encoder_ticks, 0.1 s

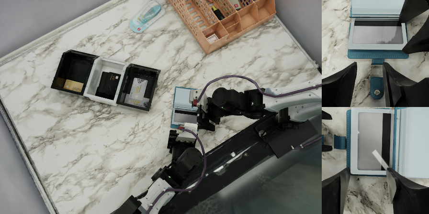R joints 53 77 23 12 -6 6, 171 -45 27, 37 66 -66, 78 -60 -17, 57. L joints -76 77 13 32 -33 -18, 157 39 40, 71 -55 -44, -62 -78 -1, 39. Camera 49 195 1062, 22 -14 -97, -53 -85 0
2653,2919,2305,2187,1981,2115,57,1184,2925,2202,2411,1669,1842,39

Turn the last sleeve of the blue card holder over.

2531,2924,2322,2161,1796,2138,46,1184,2925,2202,2411,1669,1842,38
